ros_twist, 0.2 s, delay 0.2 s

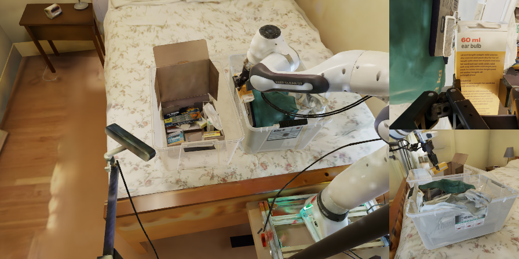R 486 287 273, 24 4 -97, -17 98 -1, 44. Camera -293 587 1103, 57 -6 -82, -10 -99 0

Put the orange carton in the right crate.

twist: {linear: {x: 0.022, y: -0.047, z: -0.117}, angular: {x: -0.01, y: -0.05, z: -0.16}}
gripper: {position: 0.003}
